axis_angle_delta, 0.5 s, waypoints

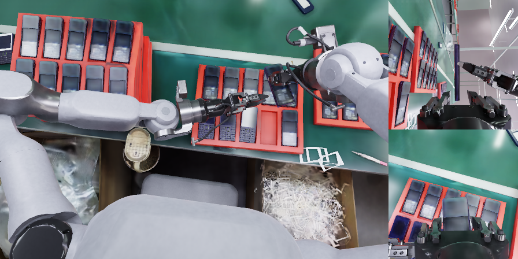R 489 -224 215, 35 20 -92, 34 -94 -7, 54. L 421 -187 208, 34 -94 -7, 2 -7 100, 32. Camera 119 -29 942, 25 3 -97, 13 -99 0

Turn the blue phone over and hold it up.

right gripper: 1.3
left position: 1.8 -5.2 -0.7; rotation: 0.10 0.15 -0.98 0.2; gripper: 2.8
